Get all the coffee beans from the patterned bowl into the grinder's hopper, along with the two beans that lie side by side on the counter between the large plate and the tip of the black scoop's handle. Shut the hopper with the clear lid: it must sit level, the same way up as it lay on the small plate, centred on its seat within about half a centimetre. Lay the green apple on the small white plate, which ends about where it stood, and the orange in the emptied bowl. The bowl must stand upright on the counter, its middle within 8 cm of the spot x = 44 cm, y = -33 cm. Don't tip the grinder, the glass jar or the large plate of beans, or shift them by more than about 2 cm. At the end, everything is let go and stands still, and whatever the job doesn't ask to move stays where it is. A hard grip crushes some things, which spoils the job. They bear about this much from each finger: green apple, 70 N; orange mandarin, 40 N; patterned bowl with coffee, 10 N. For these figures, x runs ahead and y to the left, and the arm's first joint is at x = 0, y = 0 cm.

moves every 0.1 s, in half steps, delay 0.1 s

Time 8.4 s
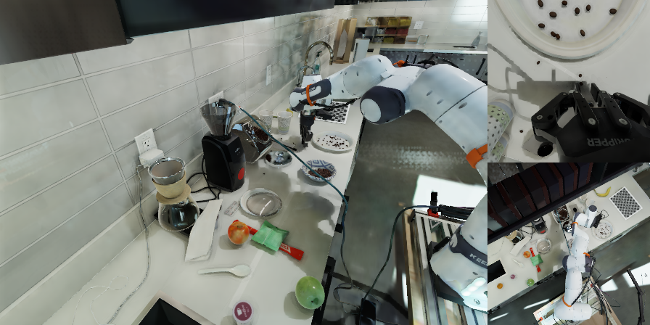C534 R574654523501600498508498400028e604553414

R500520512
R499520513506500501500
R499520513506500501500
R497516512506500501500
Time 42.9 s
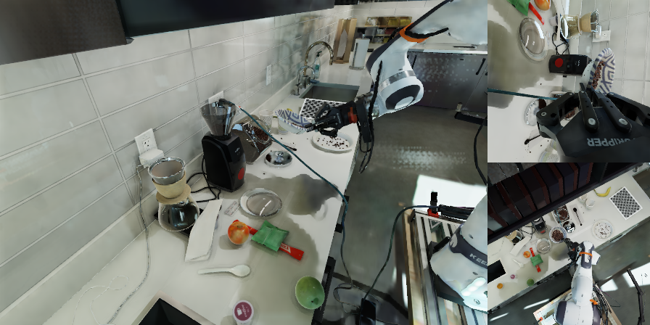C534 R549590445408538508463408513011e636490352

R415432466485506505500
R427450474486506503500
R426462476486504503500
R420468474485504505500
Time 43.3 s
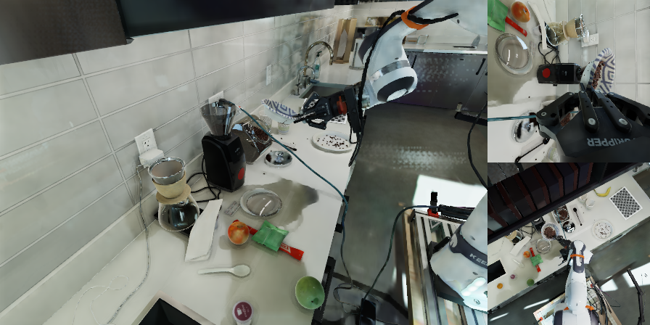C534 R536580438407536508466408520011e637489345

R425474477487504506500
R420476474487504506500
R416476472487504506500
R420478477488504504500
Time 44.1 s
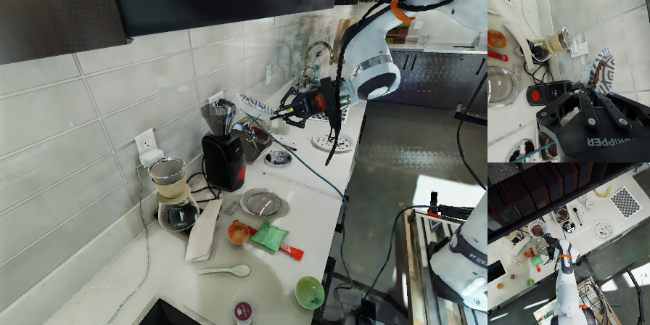C534 R515571427406532508472410534011e635489343

R406484482485502505500
R410488487485502505500
R403488501480502506500
R397488514474504505500
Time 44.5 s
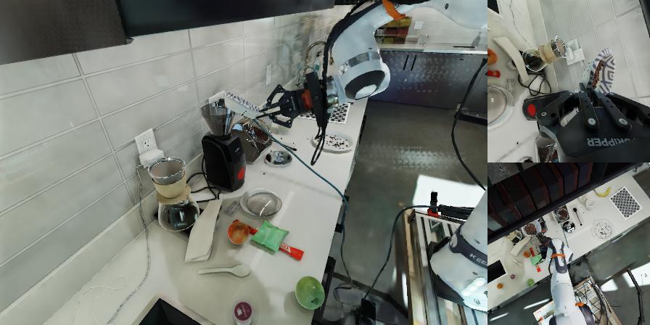C534 R504568421405530507475412541011e632489344

R413492524476502504500
R413494543474502505500
R413496557468502506500
R413496569463500507500
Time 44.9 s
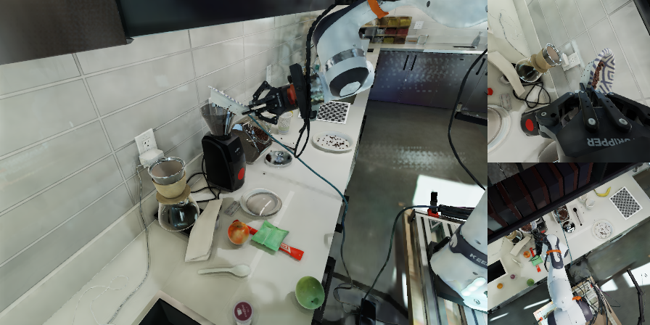C534 R494564422404528505479418552011e627490349

R414498571460498508500
R428500568460494508500
R441502565459492510500
R458502556459492510500
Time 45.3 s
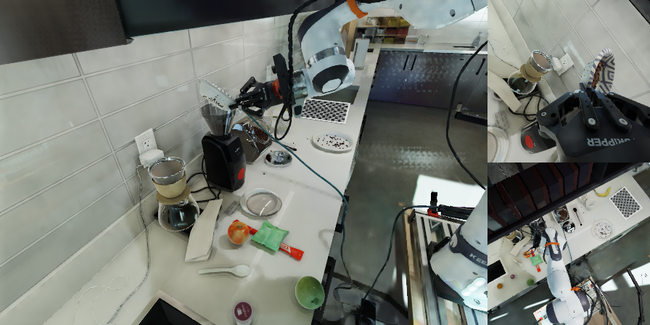C534 R484562430403524502484429568011e620492356

R472500549459492510500
R479500541459492510500
R485498536459492510500
R487498532460492508500
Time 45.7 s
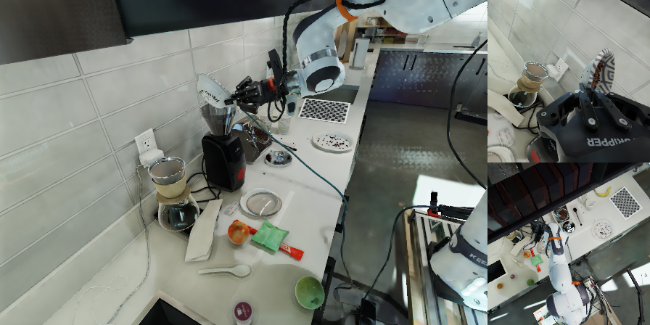C534 R481560436402519498488444582011e617494362

R490500531460492508500
R492502532460492508500
R493502534459492510500
R495504535459492510500
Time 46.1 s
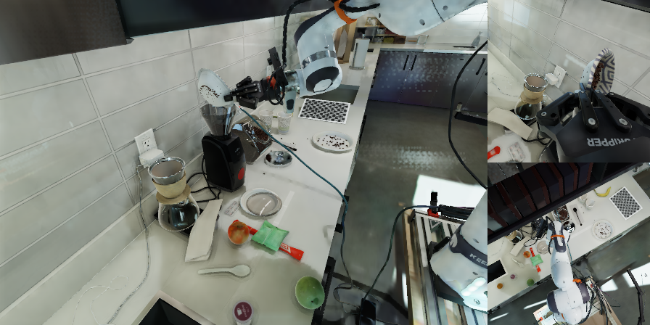C534 R481559438401514495490460591011e616495364

R495504535459492510500
R497502536458492512500
R497502536458492512500
R496500537458494512500
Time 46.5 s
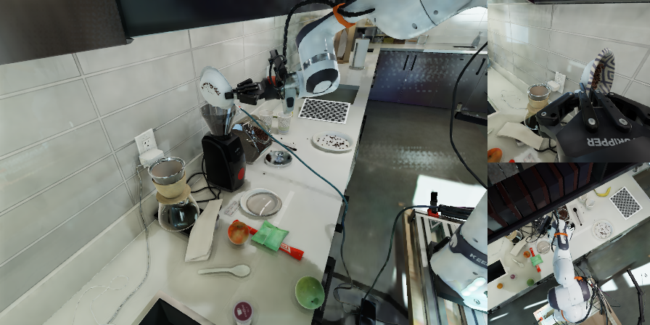C534 R482558442401507492491482598011e614497368

R498500538457494513500
R496498540457496513500
R496498540457496513500
R498498541457496513500
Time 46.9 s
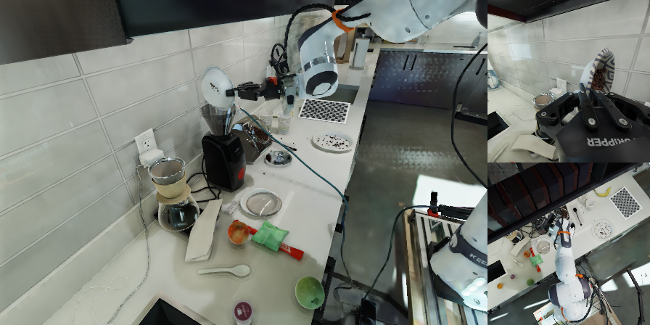C534 R482557446400501491491502600011e614499371

R498498541458496514500
R498500534469496512500
R497502531472496511500
R497502531472496511500
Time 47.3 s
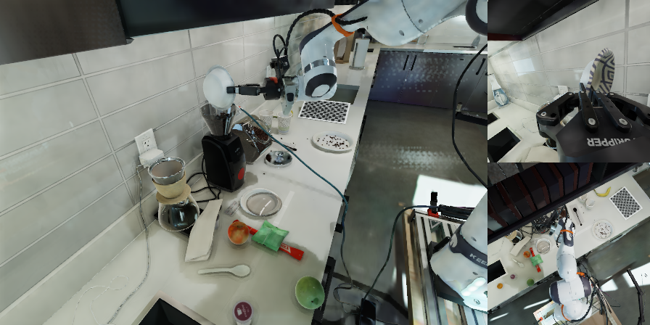C534 R483556449400495491491520597011e613500374

R498502529472496511500
R499502532471496513500
R499502532471496513500
R497504531472496511500
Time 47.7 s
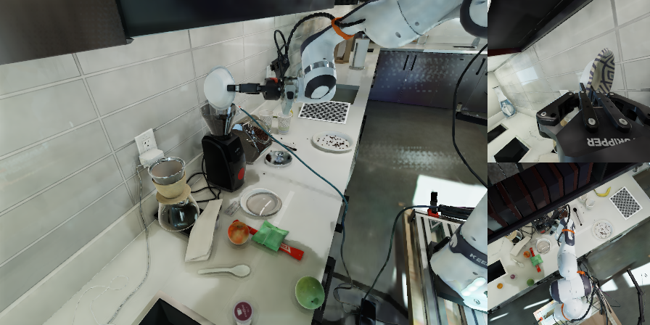C534 R483555451401491493490531594011e613501375

R497506524480494509500
R496506518489494507500
R495504516494496506500
R496504514497496505500
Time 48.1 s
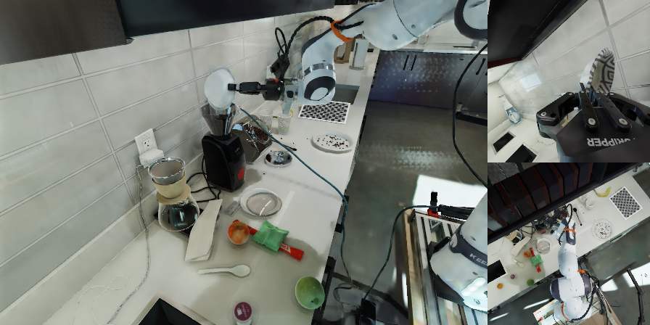C534 R483555454401488493489541591011e612502377

R497504512497496505500
R497506512499496506500
R497508512499496506500
R496508510
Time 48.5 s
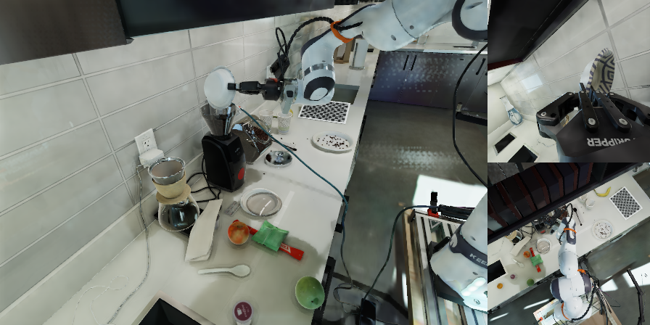C534 R483555454401487493488542590011e612502378

R497506505
hold
R499496497
R500494496
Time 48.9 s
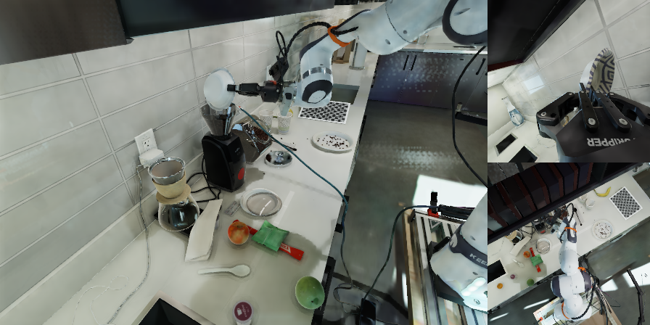C534 R483556456402485492486542590011e611504380

R500496496
R503500495
R503500495
R503500495
R503500495
R503500495
R503500495
R503500495
R503502495
R503502495
R502502497
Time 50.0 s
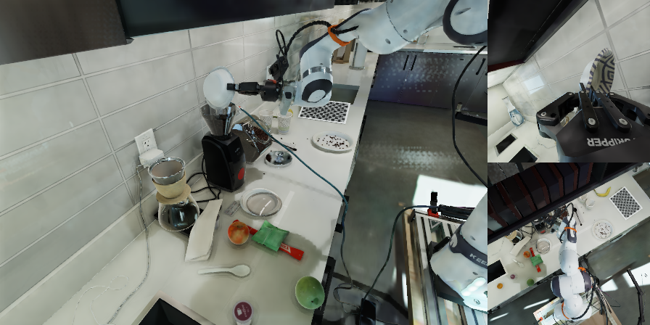C534 R483555456402485492486542590011e611504380

hold
hold
hold
hold
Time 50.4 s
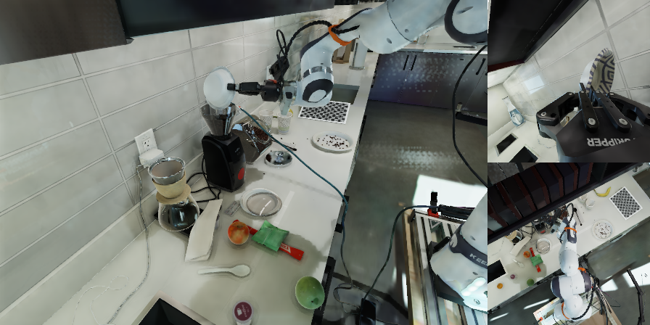C534 R483555455402485492486542590011e611504380

hold
R500500488515500495500
R500498477529500492500
R502494466542500488500
R505492458548502487500
R507490455551502486500
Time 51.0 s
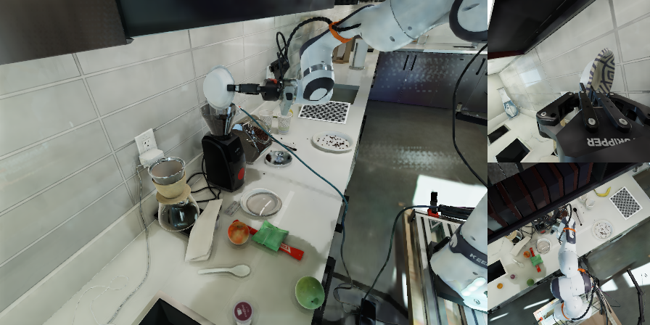C534 R483555452401489490487529595011e612502377

R510492452551502486500
R517496449551500486500
R522498445551500486500
R532502440552500488500
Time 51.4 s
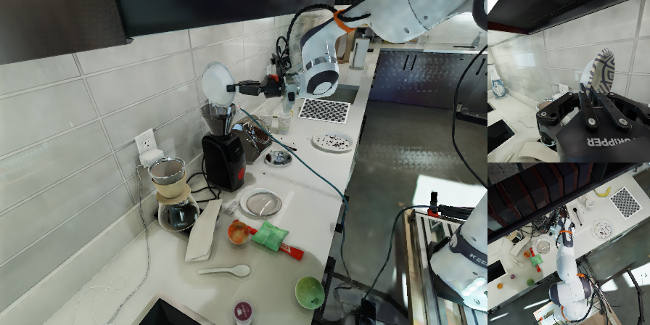C534 R483554446401497488488507599011e614499372

R541506434553502486500
R549508427553502486500
R554508423552502488500
R561510425551500486500
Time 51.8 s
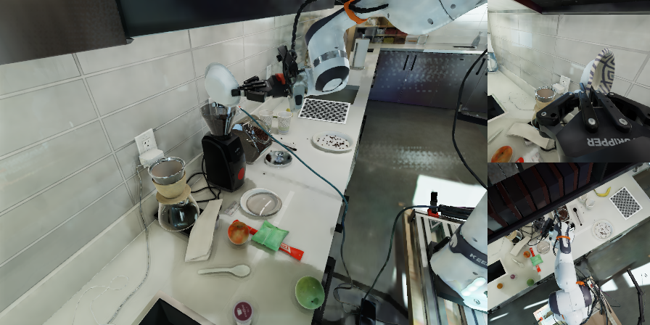C534 R488554436401507489488477597011e620494362

R566514428551500486500
R576524448548498487500
R585532468545496488500
R578532484536496491500
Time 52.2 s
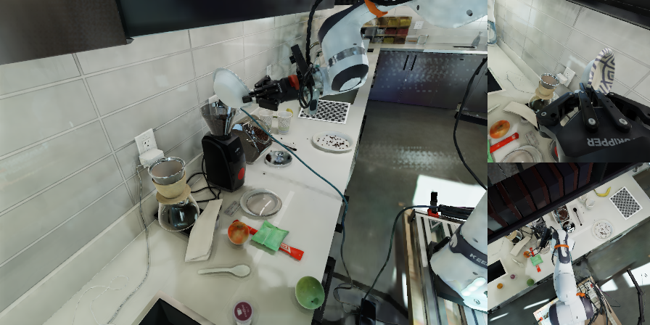C534 R497557427402516492485454588011e627490352

R578534506529496492500
R579538520525496494500
R581540529522494495500
R561528523515494498500
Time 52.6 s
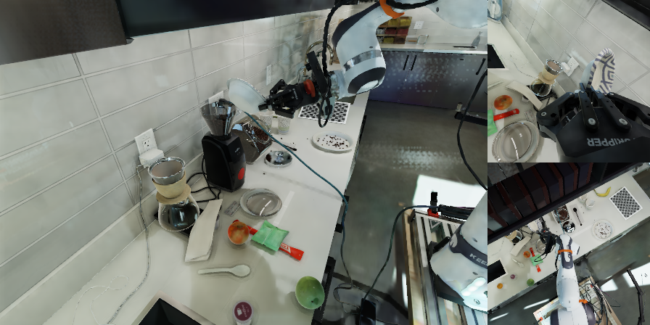C534 R509564427403522494482442579011e632489348

R559526522514492499500
R562526522517490499500
R570532527520490498500
R557522521514492499500
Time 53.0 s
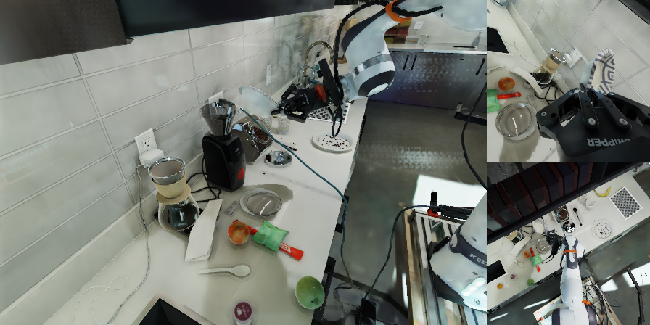C534 R519570431404526494478435573011e633489348

R559524522514492499500
R561528523515490498500
R569534529518490497500
R554526524514492499500
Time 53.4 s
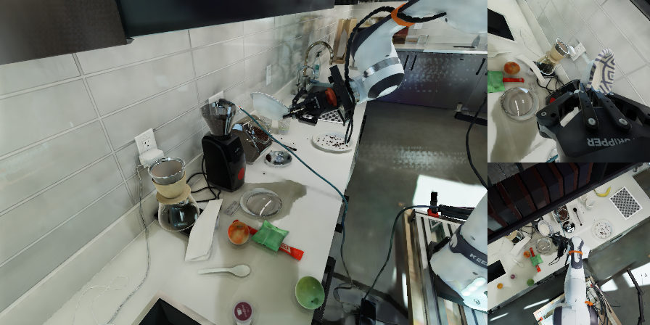C534 R528574434404529494475430567011e634489349

R556530527514492499500
R558536528515490498500
R566544534518490497500
R552536530513492498500
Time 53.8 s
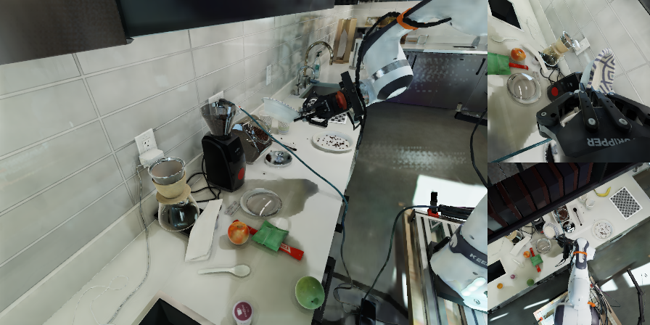C534 R537579438405532495472425560011e636489350

R553538532513490498500
R555542534515488498500
R562548540517488496500
R550540538514490497500
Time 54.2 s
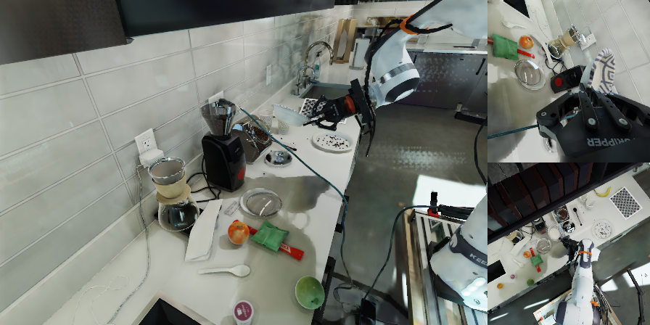C534 R548586442407536495467421551011e636490353

R549542542514490497500
R550544545515488495500
R558550550518486494500
R545540544512488496500
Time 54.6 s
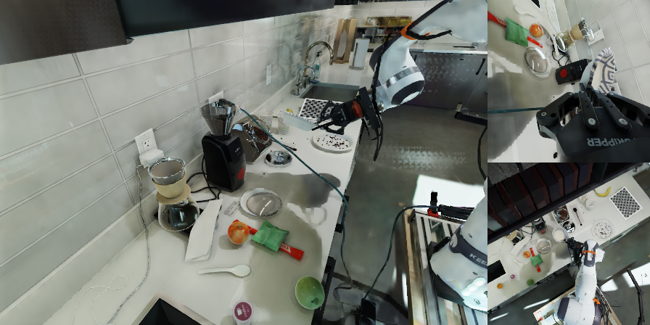C534 R557592445408540496463418543011e635490357

R548544548512488496500
R552550549515486495500
R559556553518484494500
R547546545512488496500
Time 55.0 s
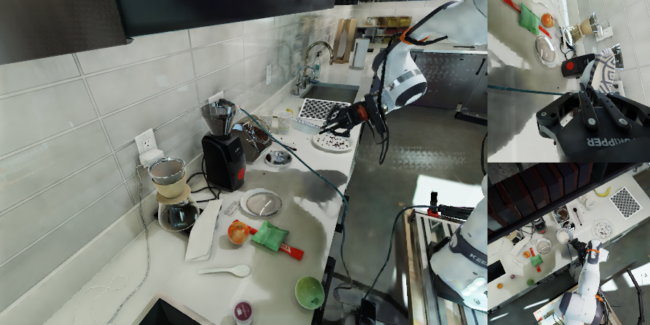C534 R565599450410544495458416535011e635492363

R549548546512488496500
R552550549515486495500
R560554551516484493500
R550544545512488496500
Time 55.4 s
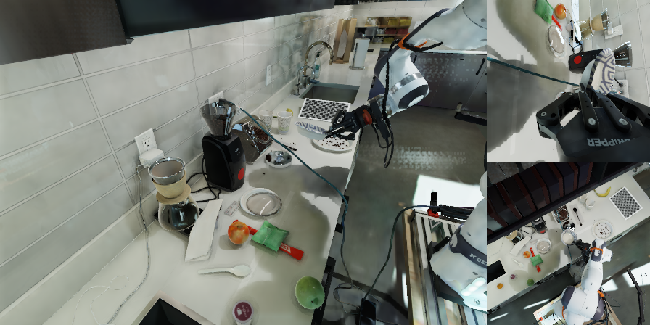C534 R574605455412548495453416526011e634494369

R552550546513488494500
R553554547515486495500
R561562549517486492500
R550550545512488496500
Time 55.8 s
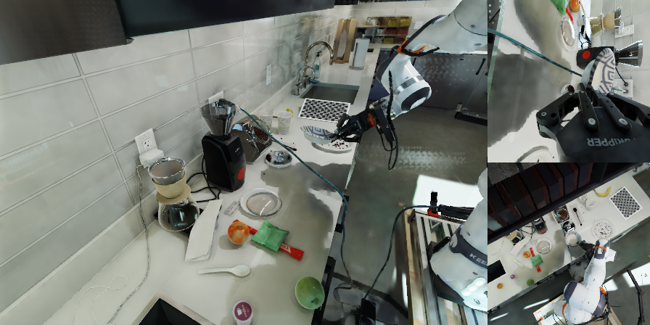C534 R582612459414552496448416517011e633496375

R544562539510488495500
R539572536511488493500
R542586535514486492500
R533572530510488495500
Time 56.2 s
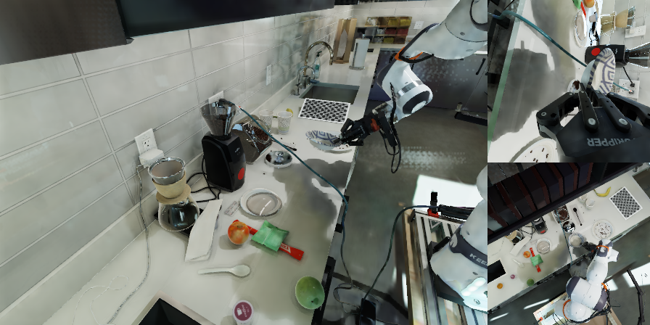C534 R588619463416554497445417510011e633499380

R527582528509490494500
R519590523508492491500
R514600523508494491500
R509586524507496493500
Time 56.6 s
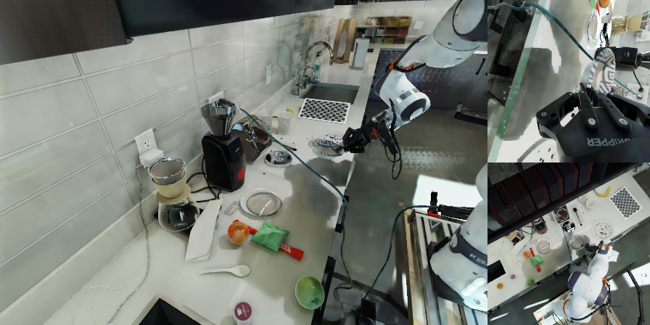C534 R593631464419558495442419503011e631503388

R501580524508498495500
R498572527507498497500
R498566527507500497500
R497556528506500499500
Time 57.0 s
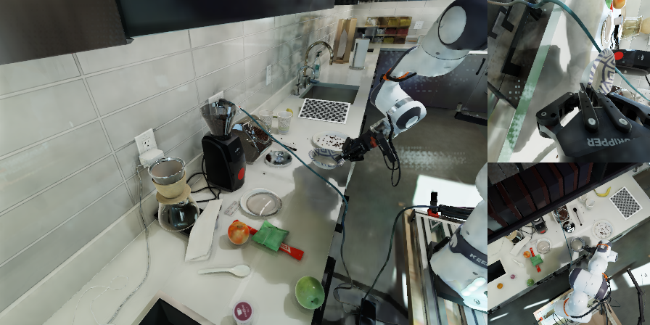C534 R594640463421561494439421499011e630507393

R497548528
R497542528
R497540528
R498532527
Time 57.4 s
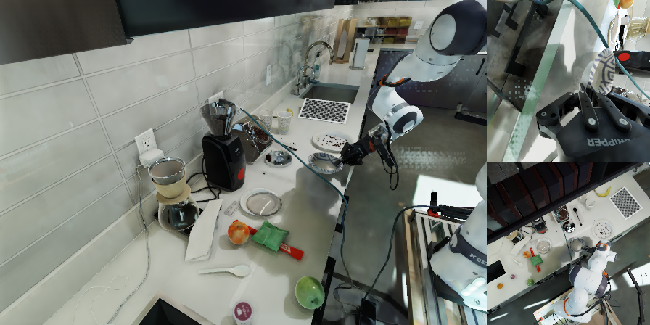C534 R594646463422562494438421498011e628510396

R498530527
R498530527
R496532526
R496534526
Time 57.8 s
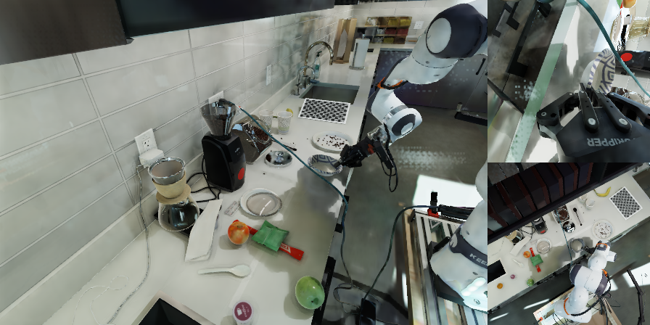C534 R594649463422562494438421498011e628512398

R496530526
R496524526
R496518526
R496514526
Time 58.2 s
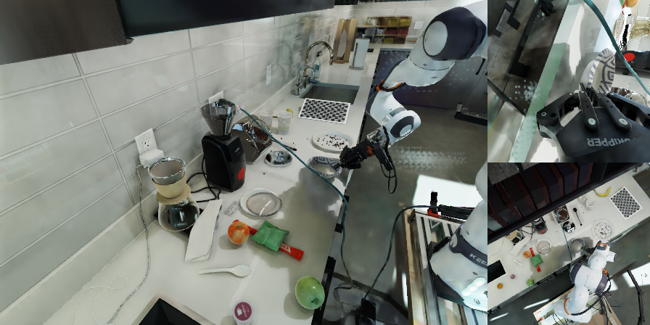C534 R594651463422562494438421498011e628513399

R499514521503504502517
R499510513502502501517
R501508506500500500515
R499502502500500500506
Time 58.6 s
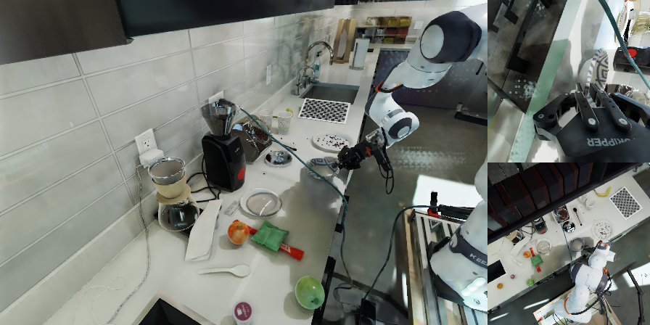C534 R594653466421561496439421498025e628515401

hold
R499496497
R499496497
R501496498
R501496498
R501496498
R501496498
R501496498
R501496498
R501496498
R501496498
R499496497
R499496497
R499496497
R499496497
R500498496
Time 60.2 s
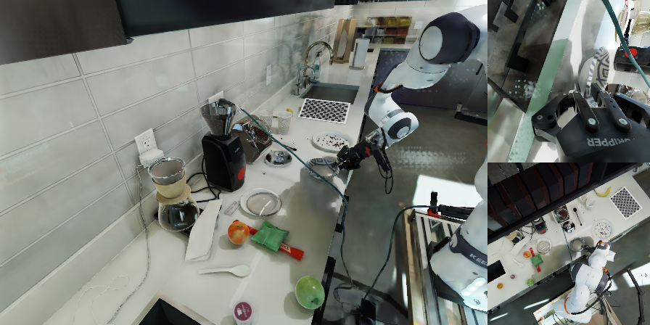C534 R593653467421561496439421497028e628516401

R500500496
R500500496
hold
hold
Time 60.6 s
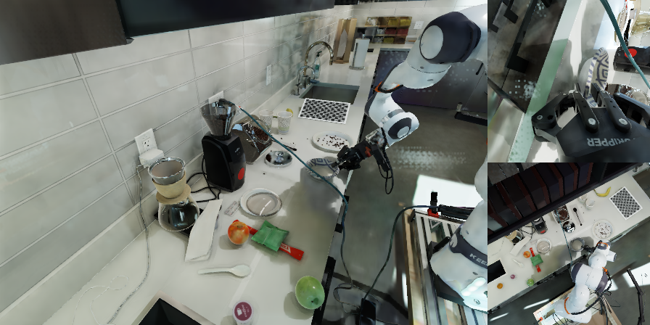C534 R593653466421561496439421498028e628515401

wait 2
R522484502
R544466501
R541440483500502500494
R530420460499504502494
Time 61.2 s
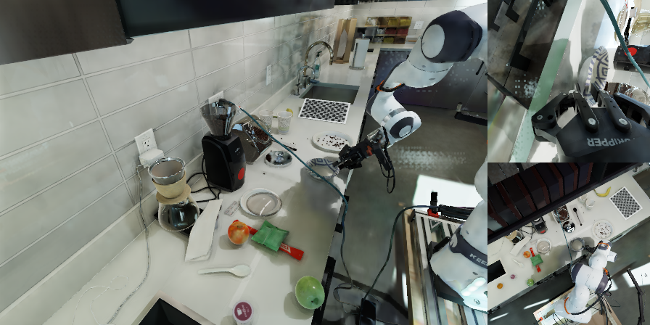C534 R596651467421562498438421498028e629514400

R495416436497504505495
R467420423496504507500
R450430417497506505500
R456452438496506502500
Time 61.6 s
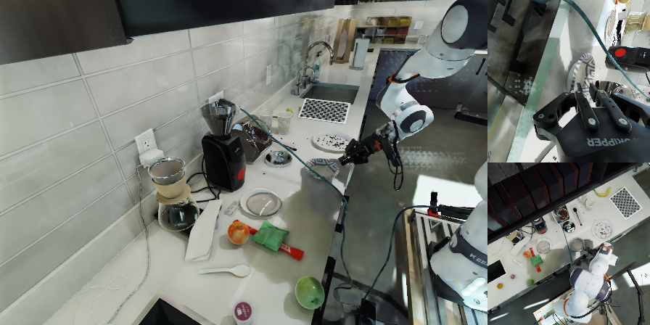C534 R597641461420559501441420498022e631506391

R451460442496508502500
R447464444496510502500
R441464440496512502500
R453472455497510501500
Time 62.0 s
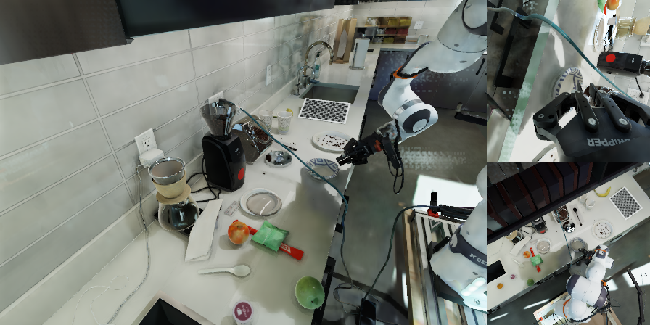C534 R590635452418557502443418500022e632500382

R449474452497512501500
R443476451497512501500
R433478445496514502500
R449484457497510501500
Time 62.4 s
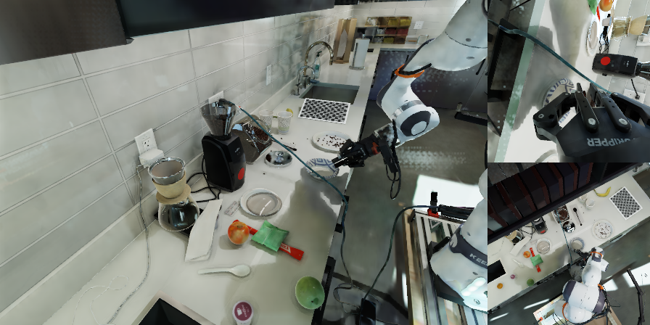C534 R582631444417556506444417503022e631496374

R445490457499508502500
R442494457501510503500
R432498451501510503500
R446500462502508501500
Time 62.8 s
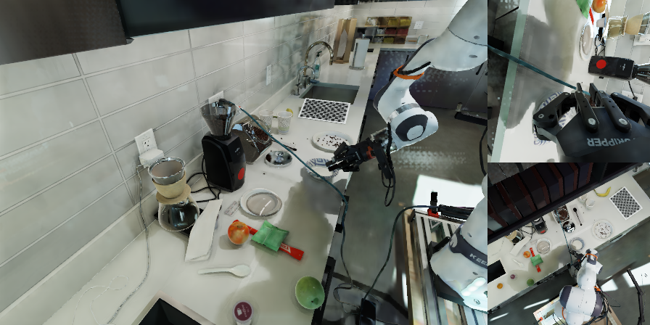C534 R573630437417554510446416507022e631494369

R442502460502506501500
R438502460503508502500
R428504453503510502500
R445502464502506501500
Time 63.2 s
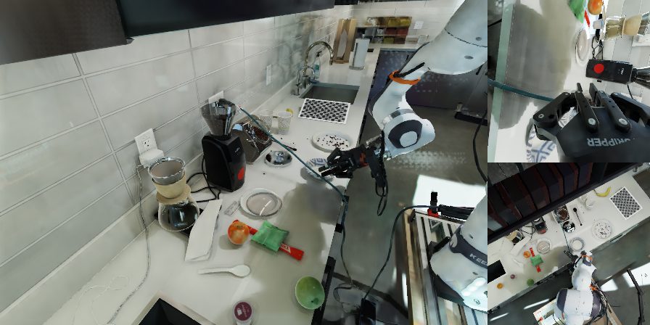C534 R564631430416553514448415509022e629493365

R441502462502506501500
R438500464503506502500
R426502457502508504500
R442502464503506502500
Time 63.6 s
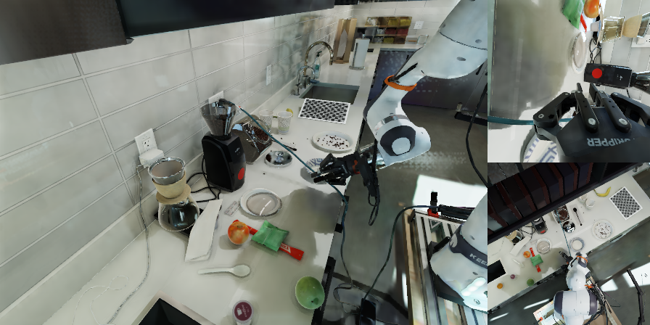C534 R556632423416551517450414511022e626493363

R440504463502506501500
R443504467503506502500
R440504468503506502500
R444506468
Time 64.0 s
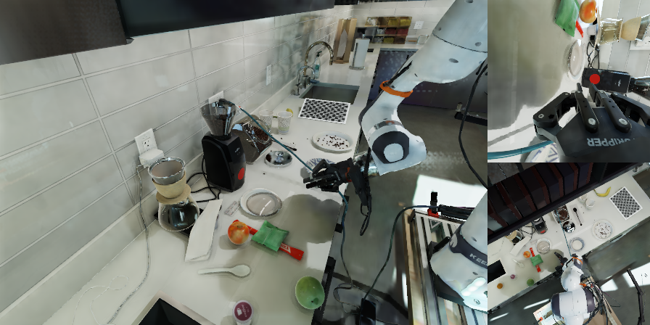C534 R548633417416550520451414512022e623493362

R454506476502504501500
R458506484
R464508490
R466508491500502500500
